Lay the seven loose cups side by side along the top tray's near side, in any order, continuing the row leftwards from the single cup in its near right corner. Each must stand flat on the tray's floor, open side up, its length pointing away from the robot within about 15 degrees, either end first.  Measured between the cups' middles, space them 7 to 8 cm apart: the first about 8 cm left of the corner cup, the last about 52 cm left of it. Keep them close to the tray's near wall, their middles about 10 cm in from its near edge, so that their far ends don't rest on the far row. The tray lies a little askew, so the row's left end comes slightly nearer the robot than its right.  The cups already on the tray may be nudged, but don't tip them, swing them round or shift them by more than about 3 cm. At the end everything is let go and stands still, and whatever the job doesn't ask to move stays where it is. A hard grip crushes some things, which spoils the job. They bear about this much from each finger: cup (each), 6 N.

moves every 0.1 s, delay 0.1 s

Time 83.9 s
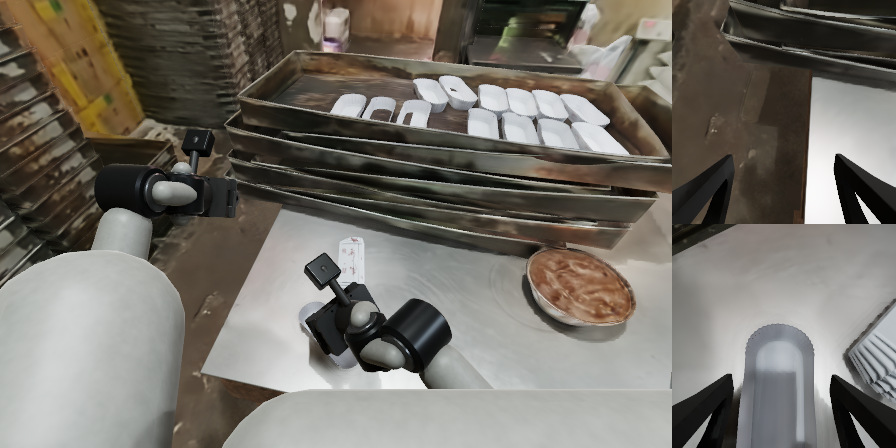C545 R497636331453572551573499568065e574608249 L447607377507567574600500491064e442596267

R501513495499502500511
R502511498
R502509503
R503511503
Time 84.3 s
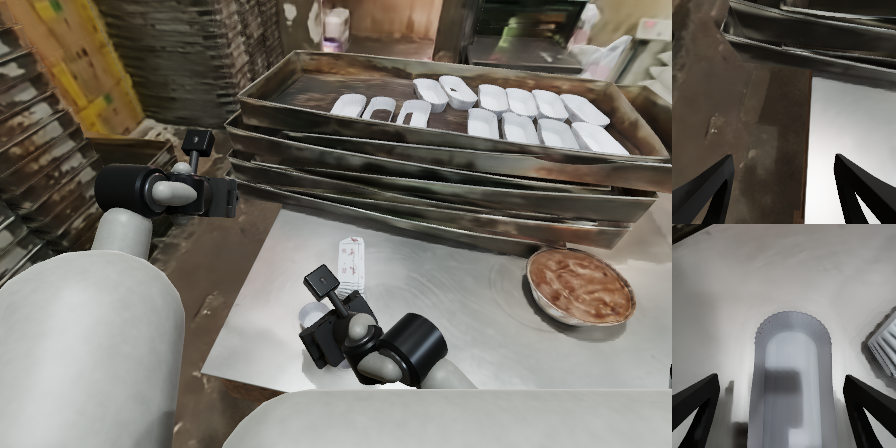C545 R496641329453572551574501567079e574609246 L447607377507567574600500491064e442596267

R503507501
R502505501
R501505502
R501508501
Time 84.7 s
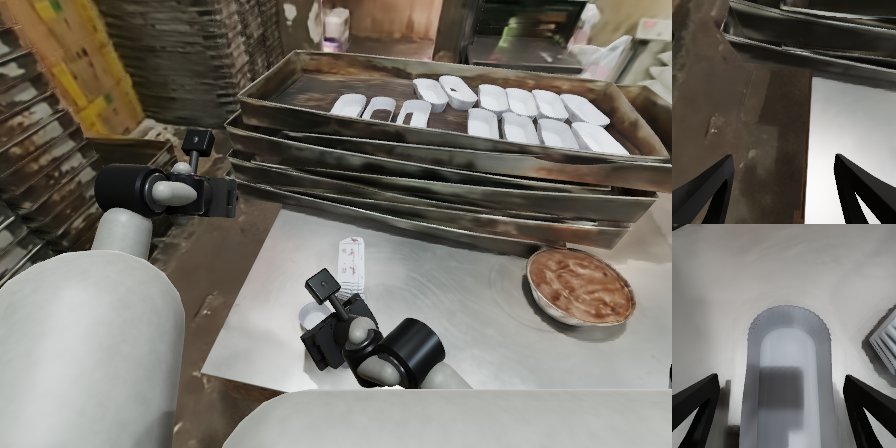C545 R497644329453572551574501567079e574609245 L447607377507567574600500491064e442596267

R501508501
R502507502
R502505502
R501502501
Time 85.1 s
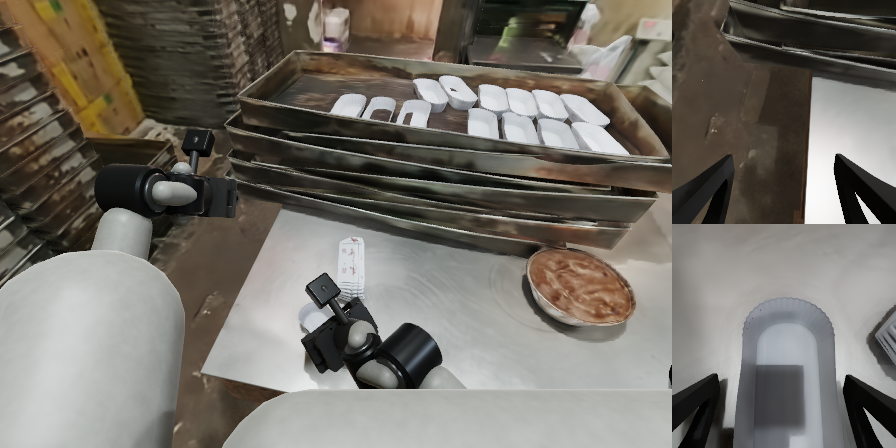C545 R497647329454572551574500567079e574609245 L447607377507567574600500491064e442596267

hold
hold
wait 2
R501499501500500500477
R500499500500500500477
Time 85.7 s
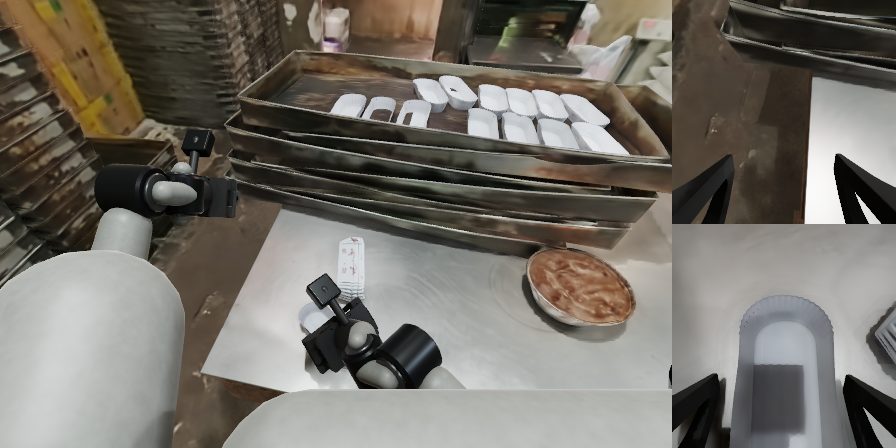C545 R497647329454572552575500567075e574609245 L447607377507567574600500491064e442596267

R500500500500500500488
hold
hold
hold
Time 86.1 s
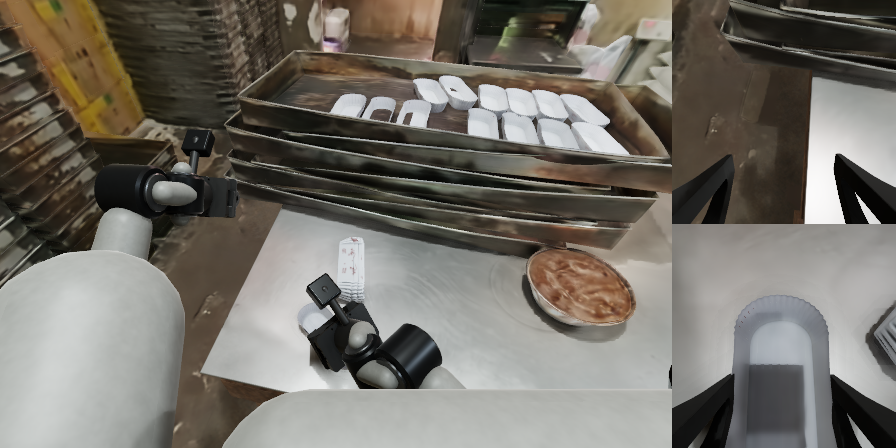C545 R497647330454572552575500567058e574609245 L447607377507567574600500491064e442596267

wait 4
R500491501
R500482502
R500468507
R499461510
R499452523504501503500
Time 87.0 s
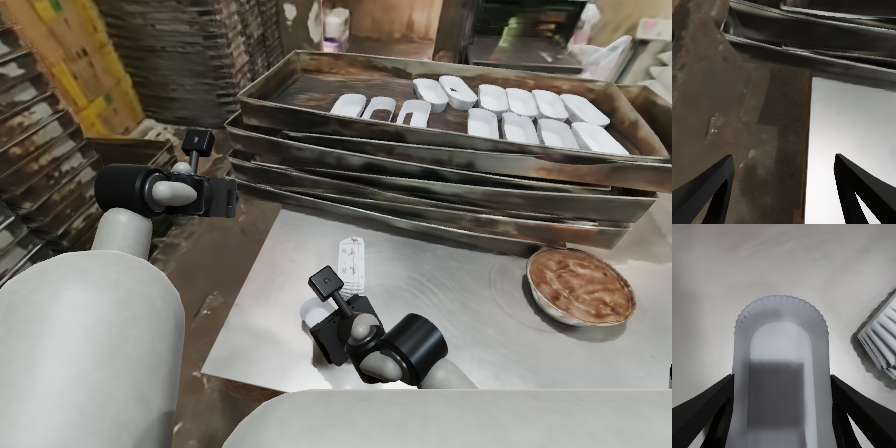C545 R499641331455573551575500566058e574609247 L447607377507567574600500491064e442596267

R501450531505503503500
R504452536505504503500
R506452541506504504500
R508454541506504504500
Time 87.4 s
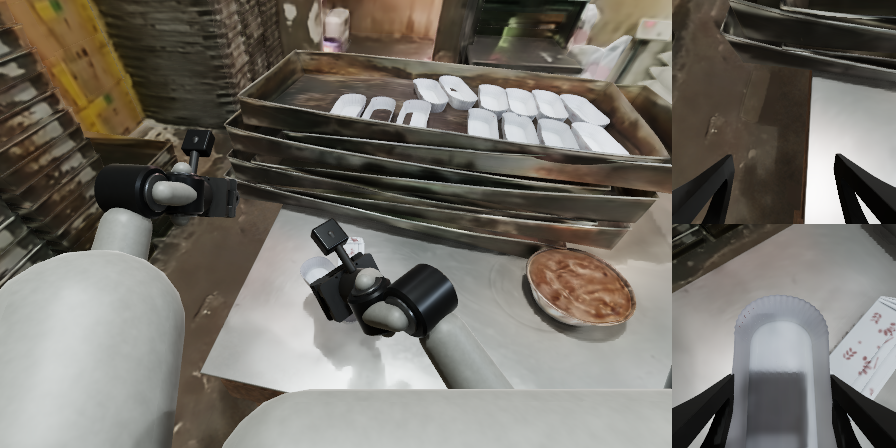C545 R500623343455568557578499563058e570609256 L447607377507567574600500491064e442596267

R510455539506505504500
R511454538506505504500
R511454537506505504500
R512453537506507503500
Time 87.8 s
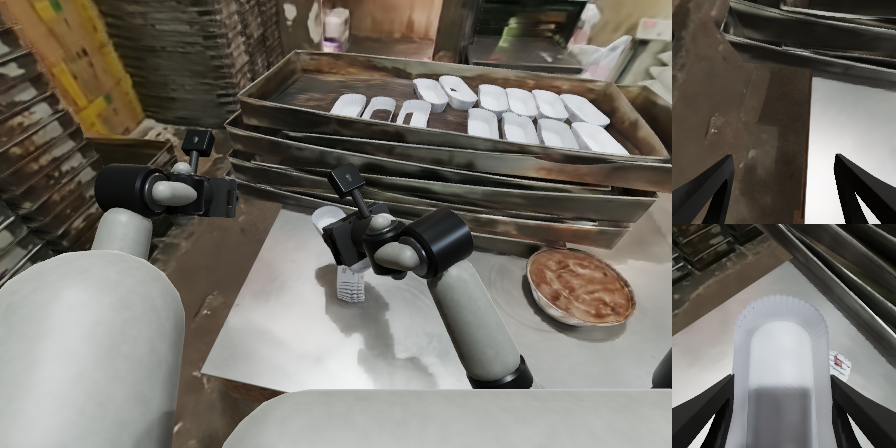C545 R505606359456561566582498557058e565607267 L447607377507567574600500491064e442596267

R512454536506507503500
R514455536506508503500
R516456536506508503500
R516457536505509503500
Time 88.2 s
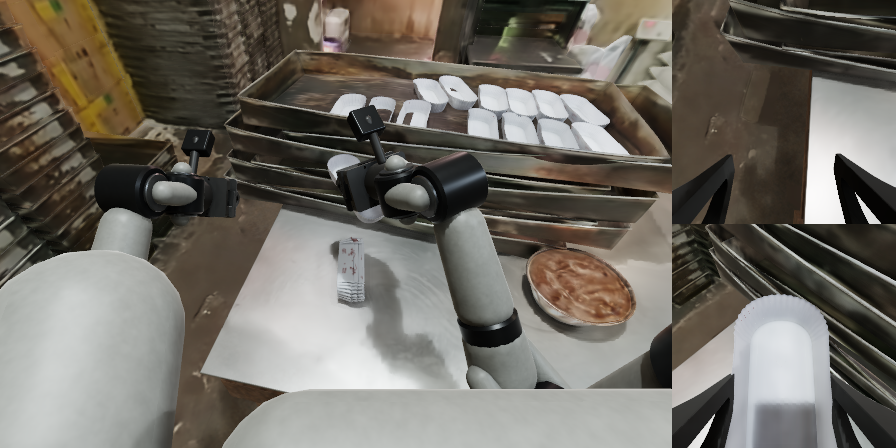C545 R511589373462553575588497547058e560602278 L447607377507567574600500491064e442596267

R518457537505510503500
R521460538504511502500
R524463540503513502500
R523473535501512501500
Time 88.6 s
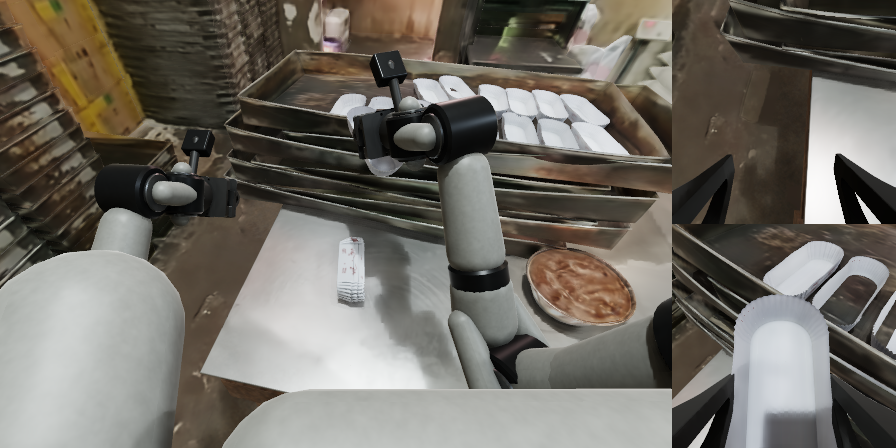C545 R520575389471548583594499534058e554596289 L447607377507567574600500491064e442596267

R521479529500511500500e490478522
R522483527499511500500
R513487517499507500500
R512487516499506500500
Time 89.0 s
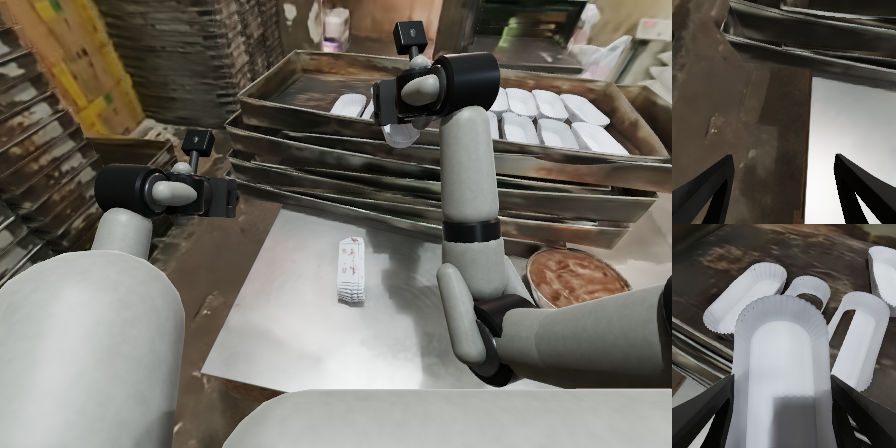C545 R529569401483550585598501519058e549587298 L447607377507567574600500491064e442596267

R521490521497510499500
R530490526496513499500
R514489515498507499500
R515490513498507499500
